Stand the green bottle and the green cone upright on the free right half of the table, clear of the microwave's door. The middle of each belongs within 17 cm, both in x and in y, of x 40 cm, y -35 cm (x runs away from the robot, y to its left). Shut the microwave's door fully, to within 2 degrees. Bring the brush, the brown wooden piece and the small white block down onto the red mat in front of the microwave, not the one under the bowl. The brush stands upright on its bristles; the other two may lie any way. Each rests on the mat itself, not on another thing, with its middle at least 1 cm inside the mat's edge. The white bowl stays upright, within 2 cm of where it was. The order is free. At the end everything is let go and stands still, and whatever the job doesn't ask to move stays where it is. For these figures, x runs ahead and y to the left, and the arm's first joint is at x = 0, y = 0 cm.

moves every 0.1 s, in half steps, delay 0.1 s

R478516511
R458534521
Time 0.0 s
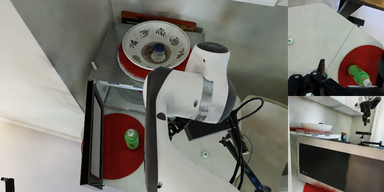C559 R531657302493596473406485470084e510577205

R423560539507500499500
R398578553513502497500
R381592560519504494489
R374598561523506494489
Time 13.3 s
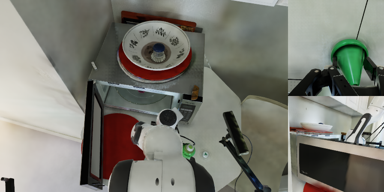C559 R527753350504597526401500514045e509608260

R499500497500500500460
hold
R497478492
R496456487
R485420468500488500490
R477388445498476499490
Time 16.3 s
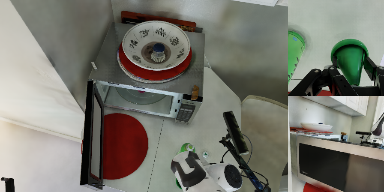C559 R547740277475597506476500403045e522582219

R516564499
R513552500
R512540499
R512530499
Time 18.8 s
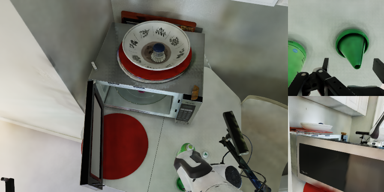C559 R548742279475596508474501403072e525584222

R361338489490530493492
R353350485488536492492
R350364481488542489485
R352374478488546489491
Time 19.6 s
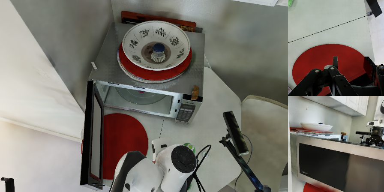C559 R503702285484598508439496421044e485581180

R356394496488560489480
R355394502488560489489
R353396505489560490480e445542449
R352400507488560489488e450534470
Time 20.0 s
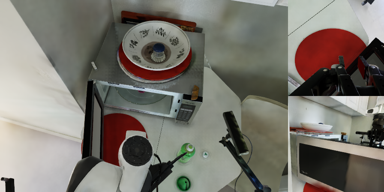C559 R481687286490599507420497440023e476587168

R350404508487558491482
R351408509487558491489
R350422517487554491487
R347436522487552491493
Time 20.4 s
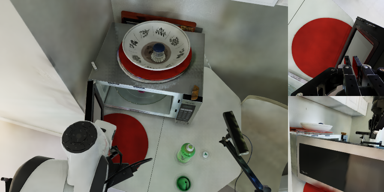C559 R460676288495600506409497460006e471590166

R348482529487548491495
R352522534486544493500e479478602
R389566528487534495500e489478600
R423590523488524496500
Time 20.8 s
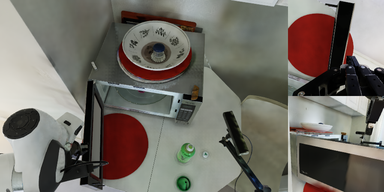C559 R434675292499600503402500481000e465590175

R461592518492516498500
R484586514495512497500
R495556509497510496500
R501532503499508497500
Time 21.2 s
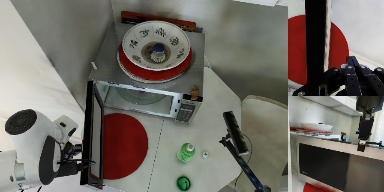C559 R429688295498600500401498484000e464588184

R504516500500508496500
R505508498501508494500
R505508498501506494500
R505508498501506494500
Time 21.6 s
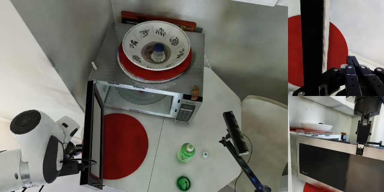C559 R428689295498600499401498485000e465588186

R507506499501506494500
R509504500501504494500
R508502502
R506500501
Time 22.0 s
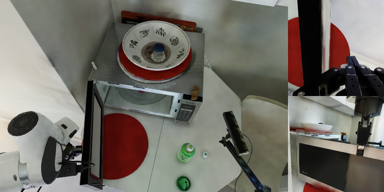C559 R429690294500600500401500487000e465588186

hold
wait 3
R523502503
R546504503
R584504507
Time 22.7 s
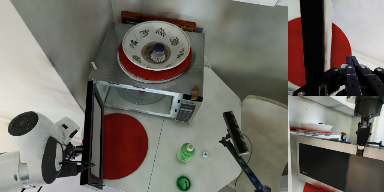C559 R431691295501600500401501488000e465588186

R612500510
R628498514501500503500
R636498516501502503500
R638498524502504501500
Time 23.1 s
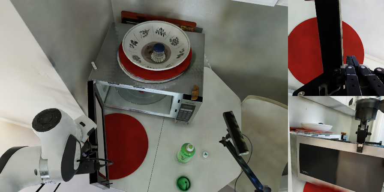C559 R448691298501600499400501492000e467587186

R637498528502506501500
R631498538500508500500e529482535
R627500545499508502500e537478551
R620500555498508504500
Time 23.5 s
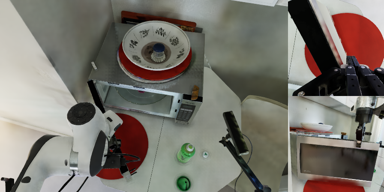C559 R469690304503600501400503499000e469585190

R614502563499510506500
R606500575498510508500
R598498584498510508500
R587498597498510508500
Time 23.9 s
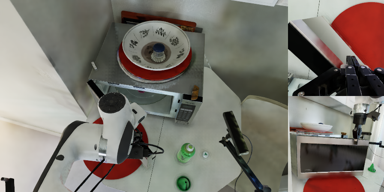C559 R488691313505600501400505506000e477582201

R578498606497512510500e684474615
R559494604498512512500e757486608
R532490591501510516500
R524492598502510523500
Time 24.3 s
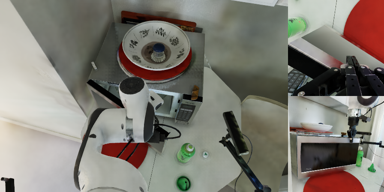C559 R503690326510599500401510511000e496581215

R527504604500512522500
R537510611496512521500
R534514610492510516500
R529516605489508512500
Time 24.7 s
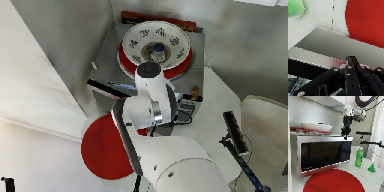C559 R509689340505600505401504516000e521584224

R520516591489504508500
R513516579488502505500
R506516562489500503500
R504516549489500503500
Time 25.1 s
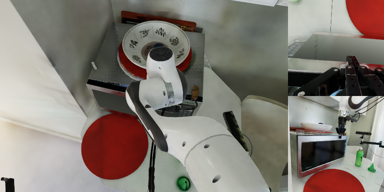C559 R514689355501600504402500519000e532593236

R501516537490500502500
R501516528490500502500
R498516517490500502500
R500514513493500501500
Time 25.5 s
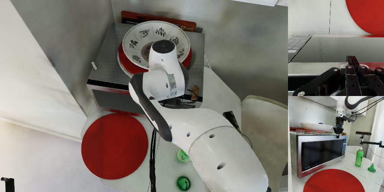C559 R515689359500600502402500519000e534597241

R500514513
R500514513
R500514513
R500514513
R500514513
R500514513
R498490499
R498464486
R515422472496500500514
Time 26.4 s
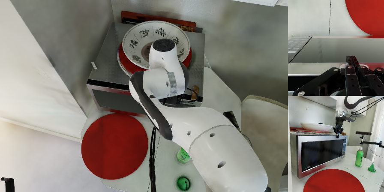C559 R515689359500600501402500519000e534597241

R531384457496502500500
R564364459496504500517
R589364463494506499508
R610388478491506500524
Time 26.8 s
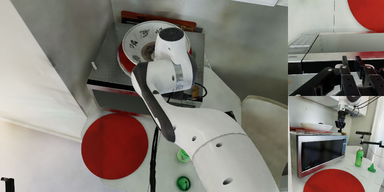C559 R524670357502600504403501524019e533593236

R621410493491506504519
R632454510489504508534e522532536
R640490521491504509526e532550555
R615546526490500511522
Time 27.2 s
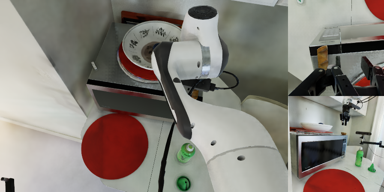C559 R547657357505600504405504531045e534593235

R585586528492498512514
R541582521490494511506
R513558518492492507500
R494530515495492504500
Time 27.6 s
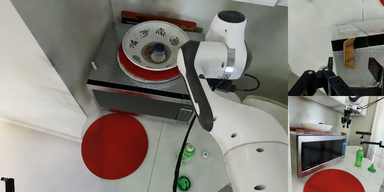C559 R559666359501600501406500534059e539598239

R490512511497492501500
R492508507496492500500
R494508503496492500500
R495510502496494500500
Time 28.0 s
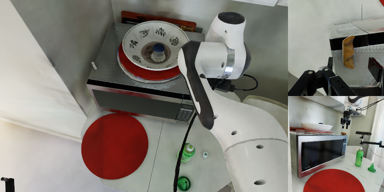C559 R558667360501600502405500532059e540600240

R496510498495496502500
R500508496
R500504496
hold
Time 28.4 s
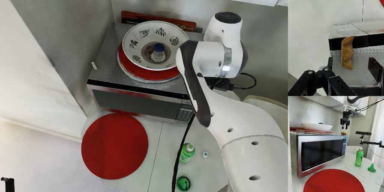C559 R557668360501600500405501530059e539600242

hold
hold
R496498498
hold
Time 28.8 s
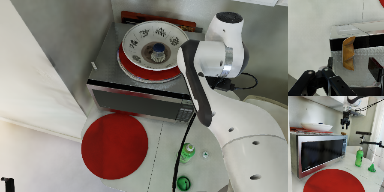C559 R558668360500600499405500530059e540601242

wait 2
R498526499502504501500
R497554501502508501500
R497570501502508501500
R498580504503510499500
R503568504503508499500
R503554504504506497500
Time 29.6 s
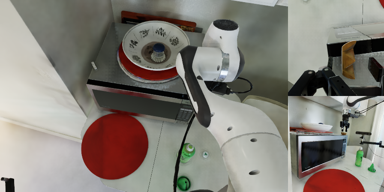C559 R556677360498600498405499532059e541602243

R505534503505506496500
R507520504505506494500
R507510504505506494500
R507508504505506494500
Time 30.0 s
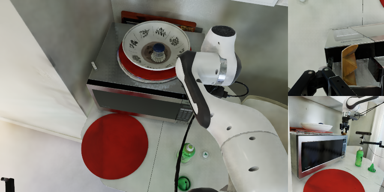C559 R556681360498600497405498532059e542603243

R508508502505504494460
R508508502505504494460
R507508499505504496460
R505504496502502496460
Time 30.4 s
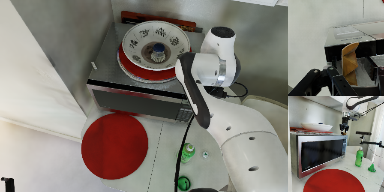C559 R557682361499600499406499533039e542603243

R503498495501502498462
R498498495501500498471
R496498498500500500476
R496498498500500500477
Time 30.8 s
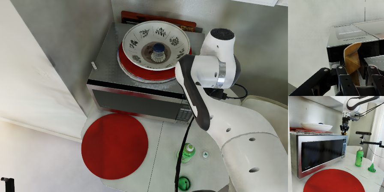C559 R558682361500600500406500534024e542602242

R498498499500500500477
hold
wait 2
R494476499
R491454495
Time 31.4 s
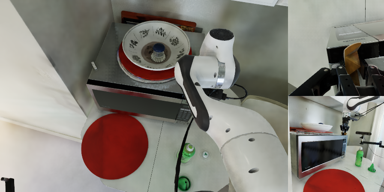C559 R557682360500600500406500534024e541601242

R462438469
R435432444
R400456410
R381484387
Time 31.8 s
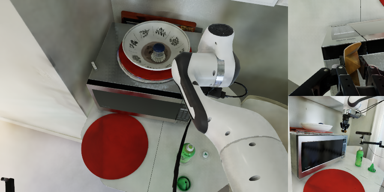C559 R550673357500600502406499534024e537596236

R375524379
R379554381
R391586392
R400602406
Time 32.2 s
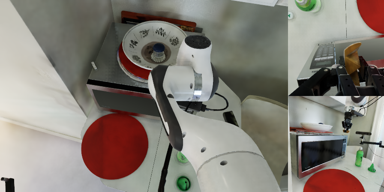C559 R529678343498600500405498533024e527586226

R411618425e428474474
R418624442e457490496
R419628456
R419628465
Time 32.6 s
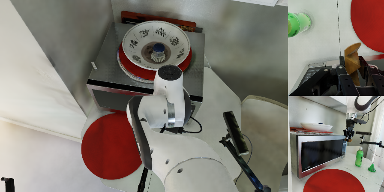C559 R517696333500600499406500533024e519583223

R419630474
R413634480
R409638485
R406642485
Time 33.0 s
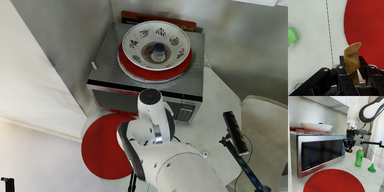C559 R504718325503600500406502534024e521586229

R415642490e521562599
R422642494e512568603
R441628501
R454616506
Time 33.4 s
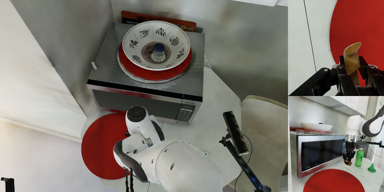C559 R492738320501600500406501534024e524593240

R470596514
R480582521
R488566528
R490558528
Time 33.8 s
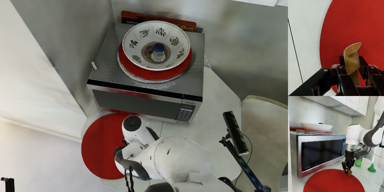C559 R489750318500600500406500534024e525599249

R493548528
R493542526
R495532527
R496522525
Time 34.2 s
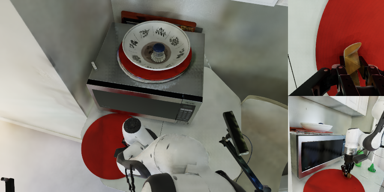C559 R488755318499600499406500534024e525603252

R498516526
R499514524
R499512524
R497512523
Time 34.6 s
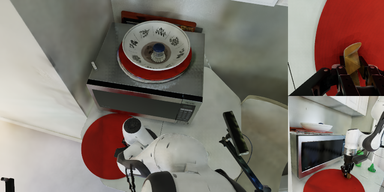C559 R488756319500600500406500534024e525604253

R497512519
R496510512
R499506506
R501504503
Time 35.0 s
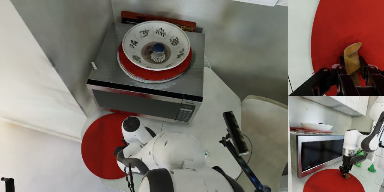C559 R488757322500600501406500534024e524605254

R503504499
R502504496
R502504496
R502502496498500499527
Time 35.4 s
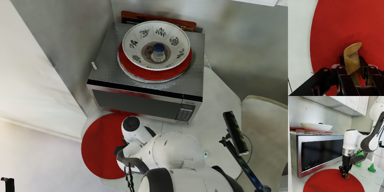C559 R488757322500600501406500534024e524605255

R502502496498500499527
R501470498498500499527
R497434501498500499519
R487386511502494501510
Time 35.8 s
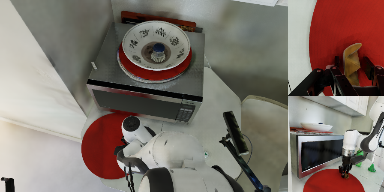C559 R487757323500600501406500534044e524605254

R478342520504488500500
R468316531510478498500
R462310534513472496500
R454314537516466495500e440416402
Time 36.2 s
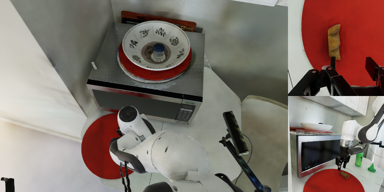C559 R481735331497600507404495529051e522597246

R450324540516464495500e439428410
R448330543519460494495
R447332547521458495495
R446336549522456496494
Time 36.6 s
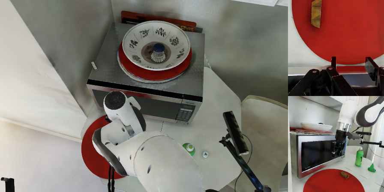C559 R472713340495598517401493513047e516589237

R448340549522456496500
R446348560522454496500
R444356570521454495500
R438374590520454497500
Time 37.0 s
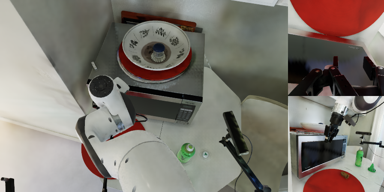C559 R460687353490594532401494489043e512586233

R433390607519456498500
R429416630518456500494e512554590
R428438648518456500494e508576616
R430460662513460500495
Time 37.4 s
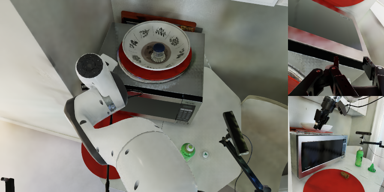C559 R451670371484590541405497470037e512591240

R430472671513462500500
R432494667509470500500
R437510661506476501500
R457512615503484499500
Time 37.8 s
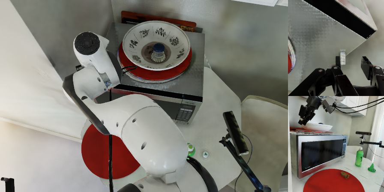C559 R441669393479587545409500457037e509605256

R472504571502488501500
R490490537502492501500
R500474518501492498500
R505468507501494498500
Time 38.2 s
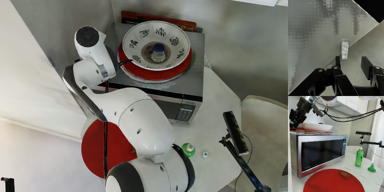C559 R438673402477587544410499455037e505615265

R504468502502494496500
R498476499501494498500
R497488494
R495496493
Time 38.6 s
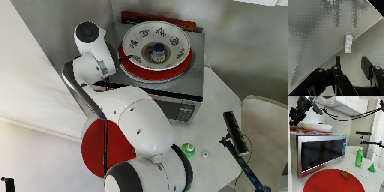C559 R439669403478586545411501453037e504616266

R497500492
R498500495
R500500496
R500500496
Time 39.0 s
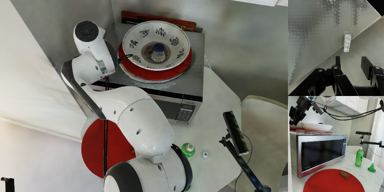C559 R438669402477587544412501453037e504616265

R502500496
R502500496
R502500496
R504500497
R502500496
R502502496
R502502496
R500502496
hold
